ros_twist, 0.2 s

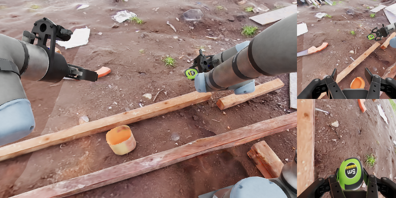R 605 -386 118, 54 35 -77, 83 -7 55, 61. L 429 92 388, 49 -44 -75, -60 -80 8, 75. Camera -16 9 768, 62 -16 -77, -26 -97 -1

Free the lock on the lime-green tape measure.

right_twist: {linear: {x: -0.085, y: 0.034, z: 0.026}, angular: {x: -0.99, y: -0.54, z: 0.99}}
right_gripper: {position: 0.020}
left_twist: {linear: {x: 0.058, y: -0.284, z: -0.083}, angular: {x: -0.15, y: -0.19, z: -0.73}}
left_gripper: {position: 0.074}
